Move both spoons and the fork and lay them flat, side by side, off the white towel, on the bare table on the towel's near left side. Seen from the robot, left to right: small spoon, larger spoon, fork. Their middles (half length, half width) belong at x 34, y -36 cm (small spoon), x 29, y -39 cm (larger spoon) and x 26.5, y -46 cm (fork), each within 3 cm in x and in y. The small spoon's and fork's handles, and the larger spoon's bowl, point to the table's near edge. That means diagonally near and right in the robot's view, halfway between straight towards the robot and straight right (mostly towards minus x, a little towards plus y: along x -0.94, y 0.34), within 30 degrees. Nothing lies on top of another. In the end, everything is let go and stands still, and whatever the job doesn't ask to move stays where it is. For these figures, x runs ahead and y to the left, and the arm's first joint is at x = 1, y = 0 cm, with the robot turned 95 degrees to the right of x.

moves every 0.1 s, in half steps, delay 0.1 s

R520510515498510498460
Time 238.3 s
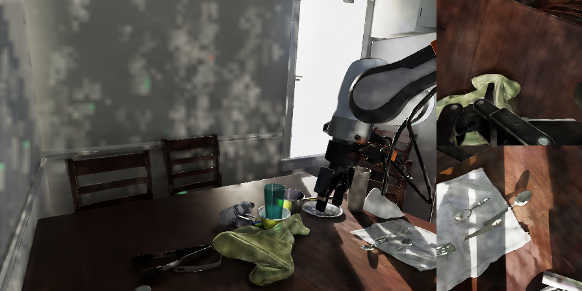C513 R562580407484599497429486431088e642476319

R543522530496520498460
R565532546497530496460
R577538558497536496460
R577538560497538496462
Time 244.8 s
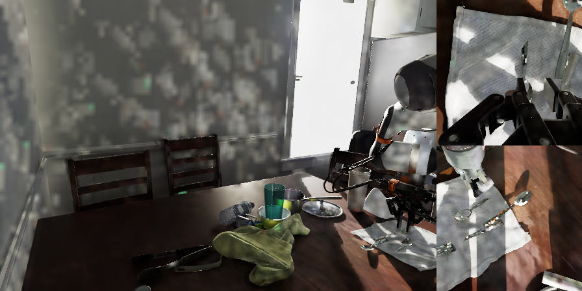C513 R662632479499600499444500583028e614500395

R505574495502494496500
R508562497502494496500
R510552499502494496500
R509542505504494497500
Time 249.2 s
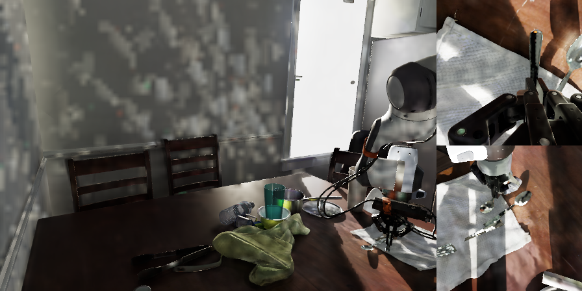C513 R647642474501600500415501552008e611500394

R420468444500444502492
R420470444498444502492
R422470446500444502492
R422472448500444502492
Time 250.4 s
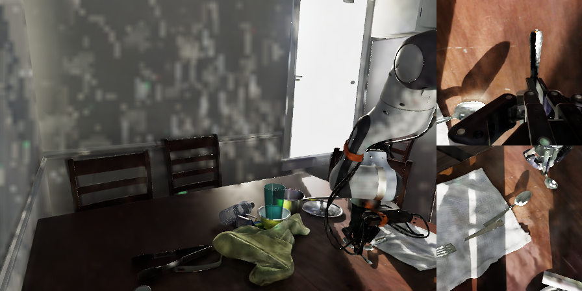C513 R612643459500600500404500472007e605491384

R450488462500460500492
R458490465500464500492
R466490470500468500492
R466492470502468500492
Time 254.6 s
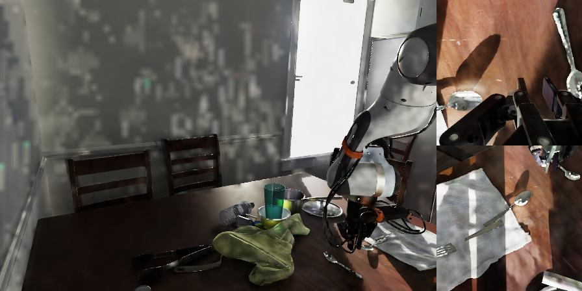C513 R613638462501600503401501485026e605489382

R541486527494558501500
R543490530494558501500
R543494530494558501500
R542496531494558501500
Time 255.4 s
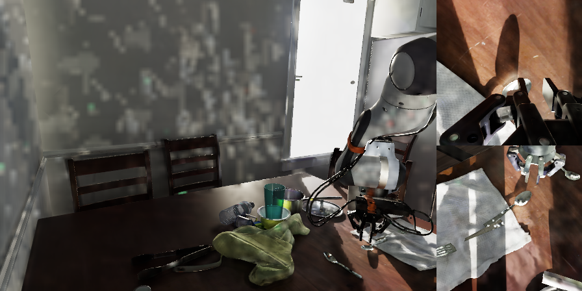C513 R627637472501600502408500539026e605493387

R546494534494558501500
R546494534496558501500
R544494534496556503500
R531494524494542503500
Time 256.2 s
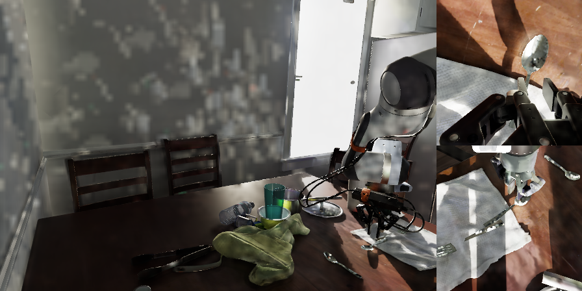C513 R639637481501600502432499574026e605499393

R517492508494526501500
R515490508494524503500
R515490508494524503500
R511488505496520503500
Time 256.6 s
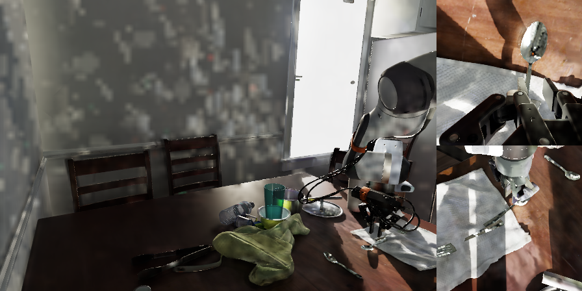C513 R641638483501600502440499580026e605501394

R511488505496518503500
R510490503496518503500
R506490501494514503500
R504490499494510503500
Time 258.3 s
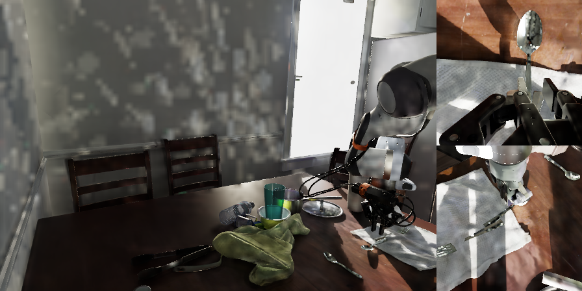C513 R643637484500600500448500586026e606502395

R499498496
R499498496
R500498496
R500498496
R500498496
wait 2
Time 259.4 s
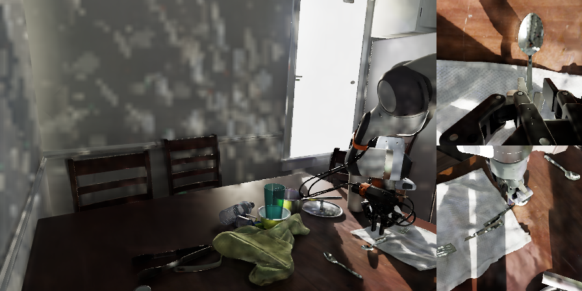C513 R643636483500600499448500586026e606502395

hold
R500520502
R500536502500498500500
R500540504
R499548508
R501552512
R502552514
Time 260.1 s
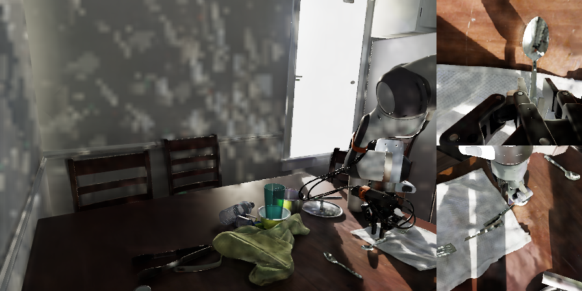C513 R642640482501600498448502585026e605503396

R502544516
R504540519
R503536521506498503500
R501534522506498503500
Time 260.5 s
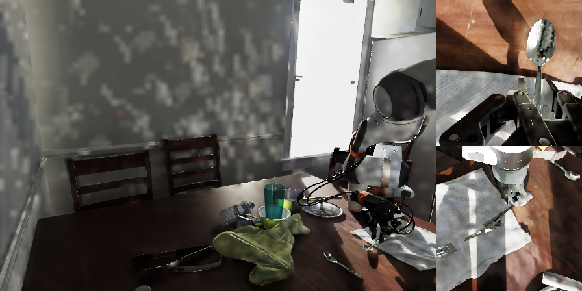C513 R642643481502600498448503585026e605505397

R501534522506498503500
R501534522506498503500
R501534522506498503500
R503532523503498504500
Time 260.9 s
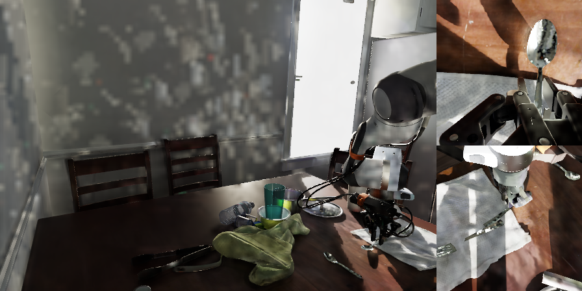C513 R642645481502600498448503585026e605506398

R503530523503498504500
R503526523503498504500
R503524523505496505500
R501522522506496503500
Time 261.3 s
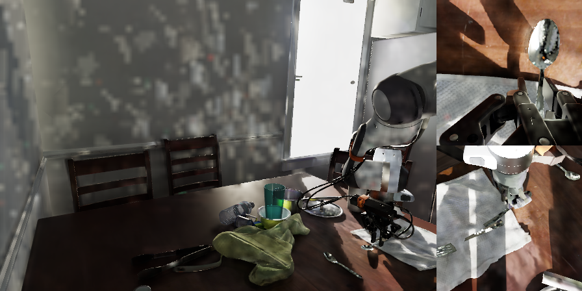C513 R643646481502600498448503586026e605507398

R501522522506498503500
R501522522
R502520518
R504514515
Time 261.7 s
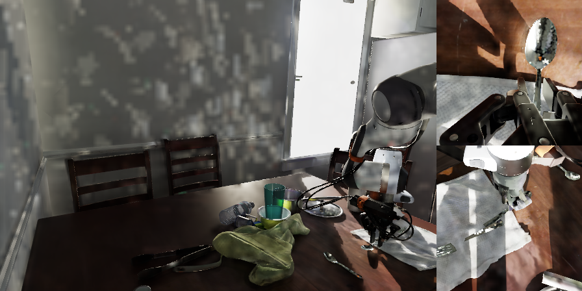C513 R642648482500600500448501585026e606508399

R503508510
R499502506
R498498502
R496496500
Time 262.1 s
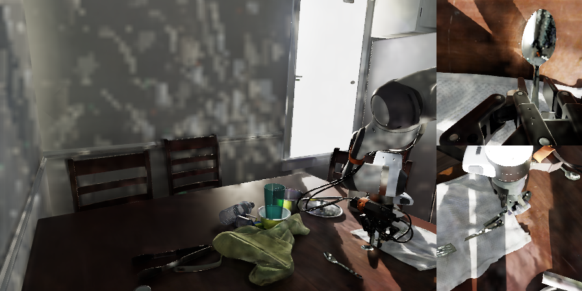C513 R643650484500600500447500585026e606509400

R498496498
R499496496
R499496496
R499496496
R499496496
R499496496
R499496496
R499496496
R499496496
R499496496
R499496496
R499496496
R499498494
R499498494
R500498496
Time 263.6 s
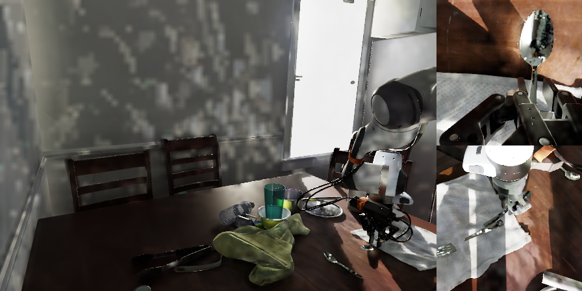C513 R643649484500600500447500585026e606509400

hold
hold
hold
hold
R502502500498500500474
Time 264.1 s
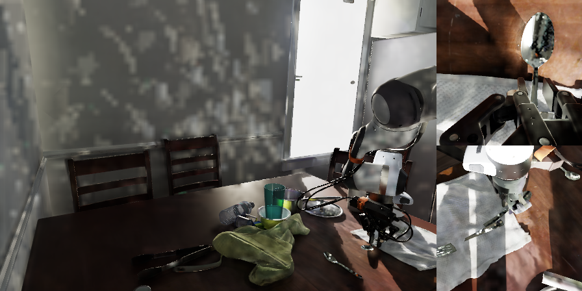C513 R642649484500600500447500585026e606509400

R502502500498500500474
R502502500498500500477
R502502500498500500487
R502502500498500500491
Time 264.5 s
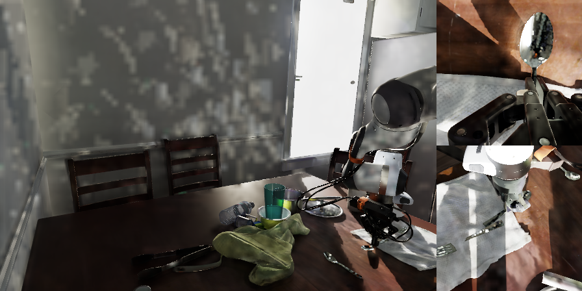C513 R642649484500600500447500585008e606509400

R502502500498500500492
R500502500498500500492
hold
hold
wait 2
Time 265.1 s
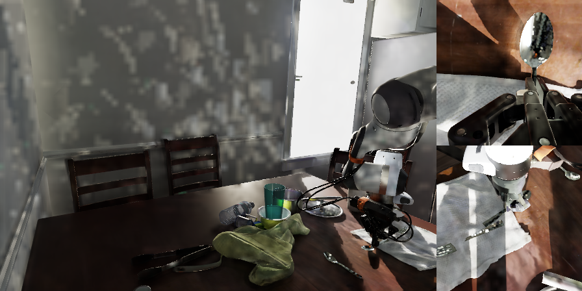C513 R642649483500600500447500585008e606509400

R501472504
R501442504
R491430493502484500492
R476426481502470502492
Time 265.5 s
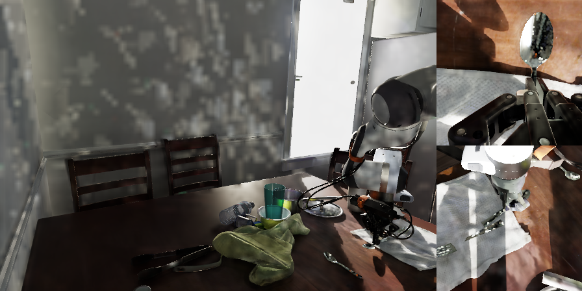C513 R643645484502600499446502584008e606507399

R466442466501456504492
R462456451500448504492
R461470445500442504492
R459478444501440504492
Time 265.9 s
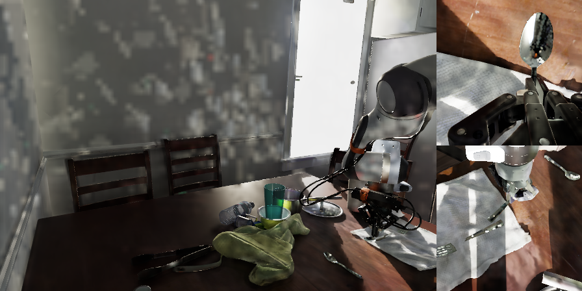C513 R640638481502600498429502570008e606501394

R456484448503440504492
R458486452505440505492
R459488455506440503492
R461488455506438503492
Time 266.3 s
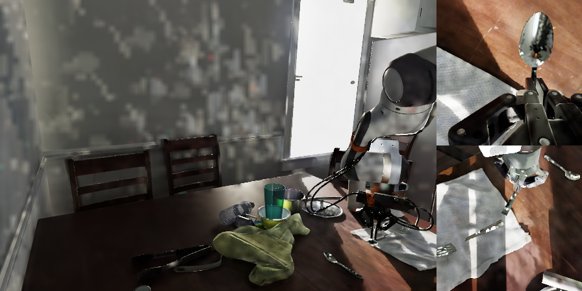C513 R634637474501600497412503548008e606497390

R461488457508438503492
R461488457508438503492
R463488457507440505492
R463488457507440505492
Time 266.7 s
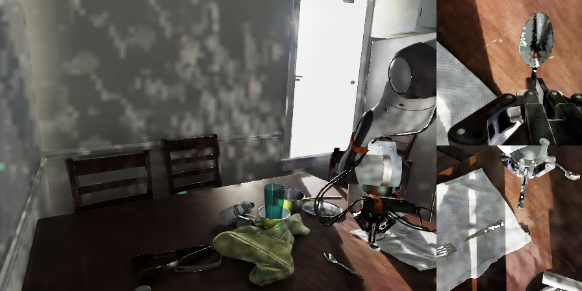C513 R629638469502600497402502520008e606493387

R465490459507440505492
R465492459508440503492
R467496460508440503492
R465500459508438503492
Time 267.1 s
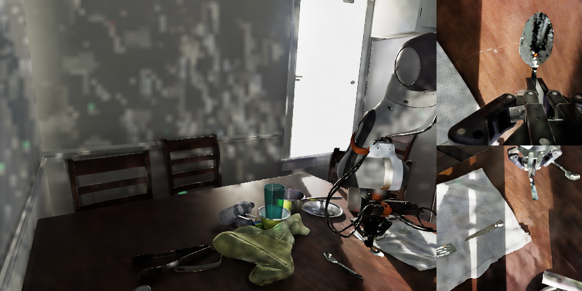C513 R624638463502600497400501492008e607491384

R466504462507438505492
R466508462507440505492
R468512464507440505492
R470514466508444503492
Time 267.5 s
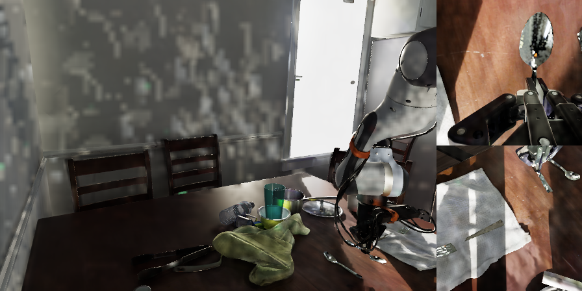C513 R619641458501600496406500467008e608490383

R477510475508456503492
R484510484508468503492
R491512491508478503492
R497514496508482503492
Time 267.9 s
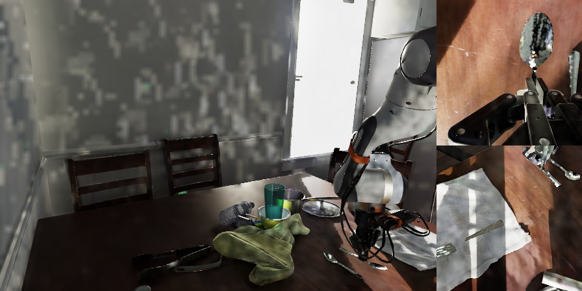C513 R615644453501600496414499448008e608490383

R500512500508486501492
R500516504508490501492
R499518506508494501492
R499518506508494501492
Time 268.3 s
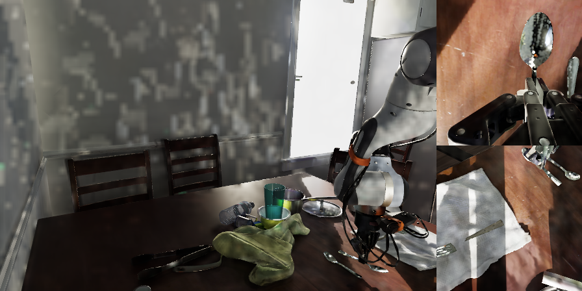C513 R615646452501600497416499445008e608490384

R501516506508496501492
R501516508508496501492
R501512508508496503492
R499510508508496503492
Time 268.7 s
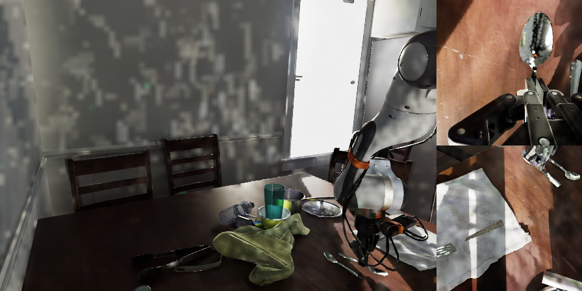C513 R615648452501600497417499445008e608491385

R499506510508496503492
R499504510508496503492
R499504510508496503492
R499502510508496503492
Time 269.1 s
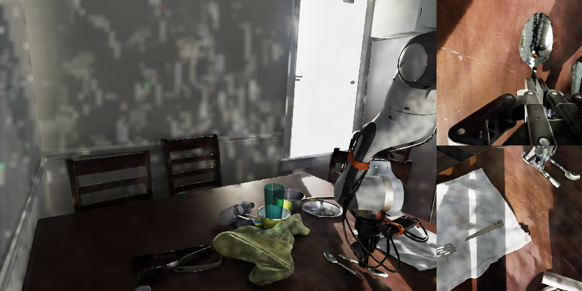C513 R615649452501600497417499444008e609492386

R499502508506498501492
hold
hold
hold
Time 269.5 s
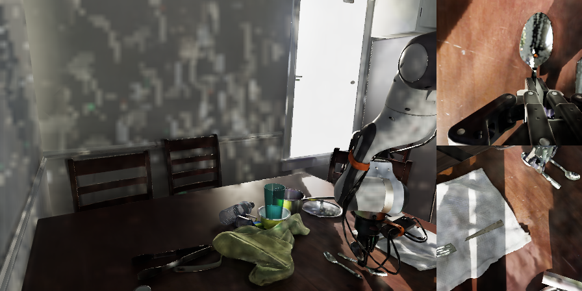C513 R616649454500600500418500443008e609492386

hold
hold
R499500496500500500518
R499500496500500500518
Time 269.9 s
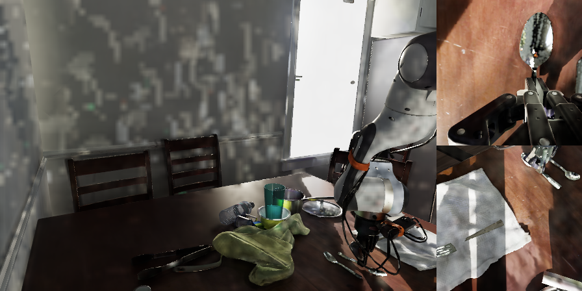C513 R615649454500600500418500443008e609492386

R499500496500500500517
R500500500500500500509
hold
R500498502
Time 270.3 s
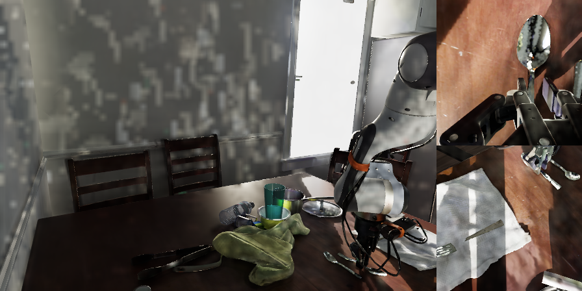C513 R615649453500600500418500443026e609491385

R500498502
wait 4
R501470504
R503444504500504500500
R520432519500520500500
R535432525496534500500
R546444532496548501500
R552456537494552501500
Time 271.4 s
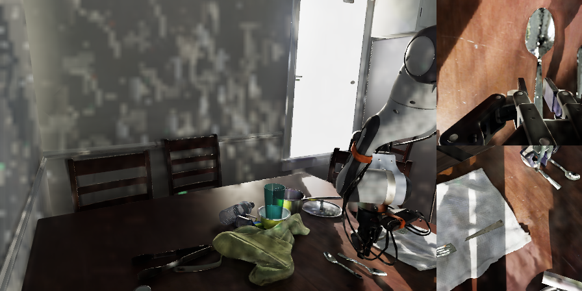C513 R619641458500600502412501453026e610489382

R553470541494556499500
R551478543494558499500
R551488547494558499500
R550498549494558501500
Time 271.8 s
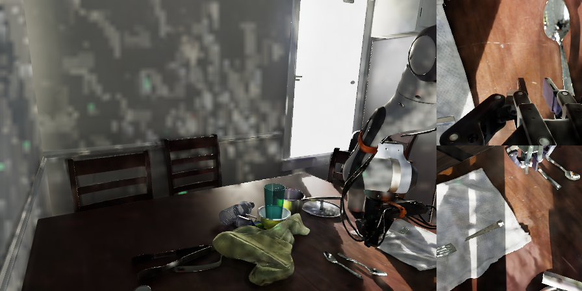C513 R627635464500600503402500479026e611489382

R552508551494558499500
R554512551494558499500
R556514551492558499500
R558514554492558499500
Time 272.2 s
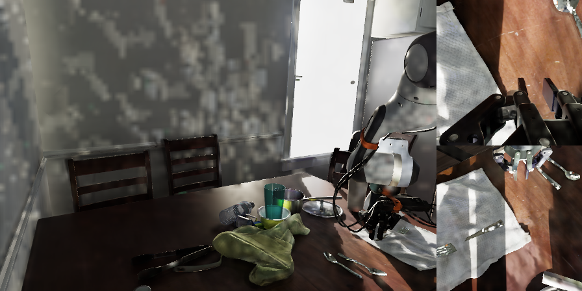C513 R635634471499600503400499506026e612491385

R558514554492560499500
R560514556494560499500
R560514556494558499500
R560514554494558499500
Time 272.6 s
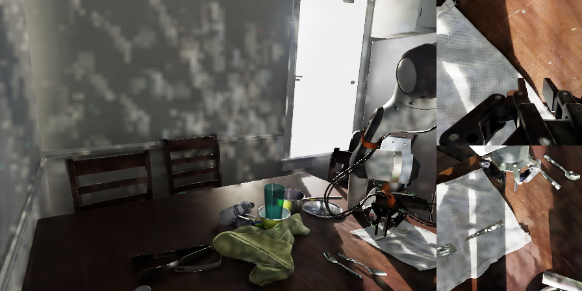C513 R643634478500600503406499534026e612496390

R560512554494558501500
R562512554492558501500
R562512554492560501500
R562514556492560499500
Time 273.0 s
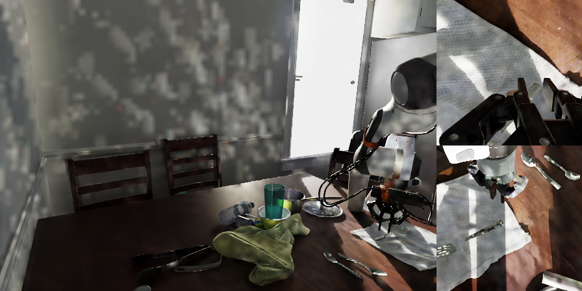C513 R651634485499600503419498558026e613501395

R562514556494558499500
R558516552494556499500
R543516540494542499500
R538514533492538499500
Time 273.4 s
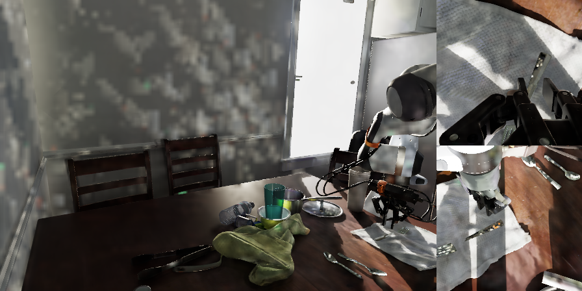C513 R659635493500600503436497577026e614506399

R533514528492534499500
R531512526492532501500
R529510524494528501500
R528510520494524499500
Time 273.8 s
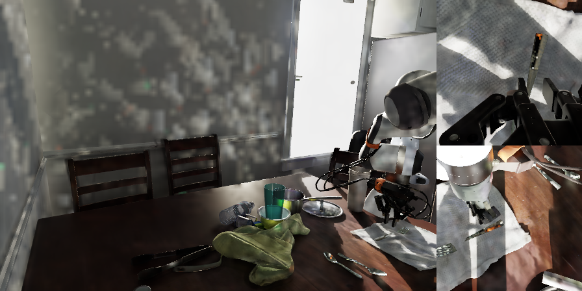C513 R662635497500600503448497585026e615510402

R526510515494522499500
R523510513492520499500
R517510510492518501500
R517510510492516501500
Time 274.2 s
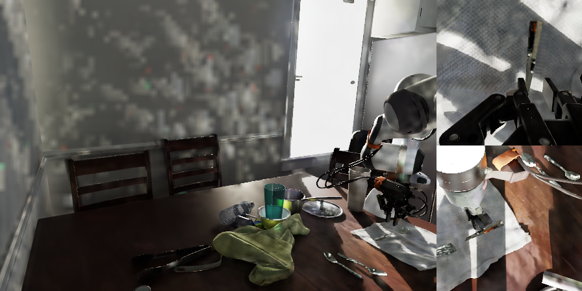C513 R665635499500600503455498589026e616513404

R517510508494516501500
R515510506494512499500
R512510501494510499500
R508510499492508499500
